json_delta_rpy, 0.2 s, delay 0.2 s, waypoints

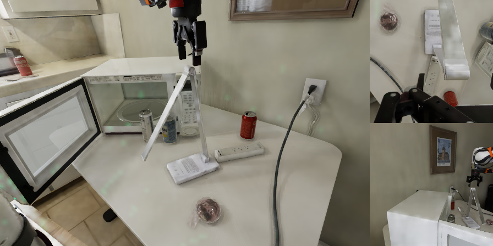R 495 -154 399, 2 0 -100, 60 80 1, 88. Camera 12 -407 519, 75 43 -50, 47 -88 -5

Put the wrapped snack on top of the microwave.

{"arm": {"position": {"x": -98.6, "y": -19.8, "z": -28.5}, "rotation": {"roll": 0.3, "pitch": 1.6, "yaw": -0.7}}}
